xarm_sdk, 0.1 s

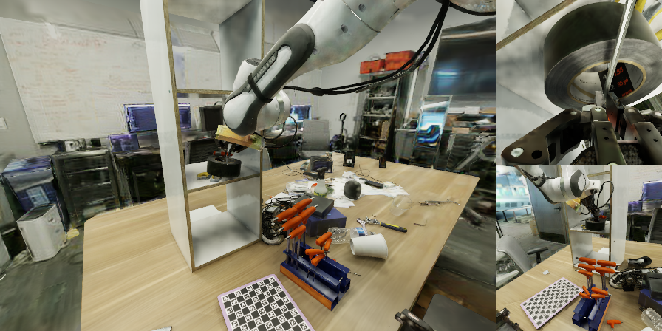R 804 4 396, 59 -6 -81, 46 84 28, 4. Camera 165 367 564, 78 -56 -28, -59 -81 -1
arm.set_servo_cartesian([804.3, 4.1, 395.6, 161.1, 31.5, 141.1])
arm.set_gripper_position(48)

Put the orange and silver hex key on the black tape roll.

arm.set_servo_cartesian([810.5, 4.3, 389.9, 160.8, 30.8, 140.9])
arm.set_gripper_position(0)
